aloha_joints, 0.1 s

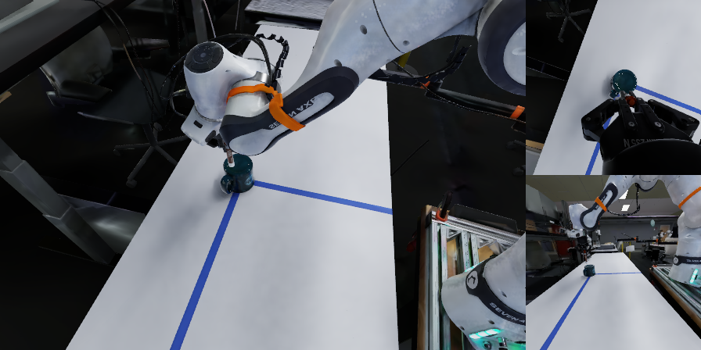R joints -16 29 8 -102 -31 137 -104, 677 -153 210, 11 -31 -95, -89 -45 4, 18. Camera 381 341 774, 23 -59 -77, -93 -36 0
[-0.280, 0.512, 0.144, -1.780, -0.545, 2.388, -1.819, 0.20]

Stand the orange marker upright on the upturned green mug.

[-0.341, 0.525, 0.156, -1.793, -0.513, 2.460, -1.899, 0.00]
